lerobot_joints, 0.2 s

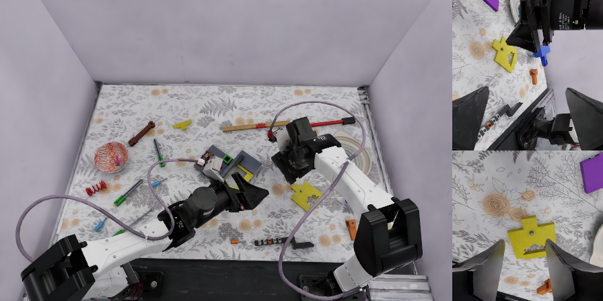R joints 19 101 76 -50 -2 -19, 332 -198 93, 24 11 -96, 60 -79 6, 48. L joints -54 82 38 29 -3 -64, 238 -58 182, 62 -74 -26, -20 -48 86, 93. Camera -5 10 909, 46 2 -89, 2 -100 0
{"right_j1.pos": 18.6, "right_j2.pos": 101.1, "right_j3.pos": 75.5, "right_j4.pos": -49.6, "right_j5.pos": -1.9, "right_j6.pos": -18.7, "right_grip.pos": 52, "left_j1.pos": -54.1, "left_j2.pos": 81.6, "left_j3.pos": 37.7, "left_j4.pos": 28.6, "left_j5.pos": -3.2, "left_j6.pos": -64.0, "left_grip.pos": 100}

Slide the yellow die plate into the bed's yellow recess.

{"right_j1.pos": 18.0, "right_j2.pos": 105.5, "right_j3.pos": 78.4, "right_j4.pos": -55.1, "right_j5.pos": -1.1, "right_j6.pos": -24.6, "right_grip.pos": 51, "left_j1.pos": -54.4, "left_j2.pos": 81.8, "left_j3.pos": 37.4, "left_j4.pos": 30.6, "left_j5.pos": -3.9, "left_j6.pos": -64.7, "left_grip.pos": 100}
